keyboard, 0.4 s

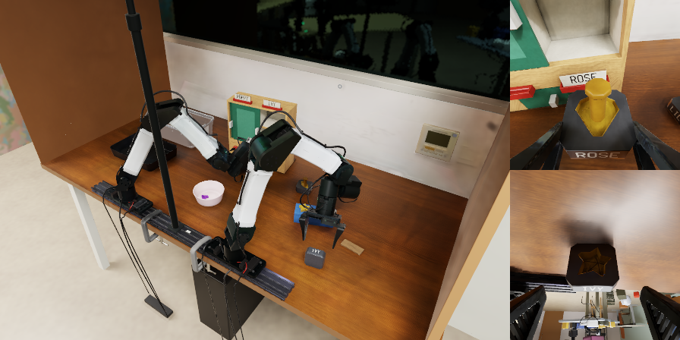R 194 821 794, -17 87 -47, 93 -1 -36, 90. L 17 789 1184, 49 38 78, 83 7 -55, 60. Camera 901, 0 57 82, 100 1 0

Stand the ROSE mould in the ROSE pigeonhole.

L> d5 f3 w10 x41
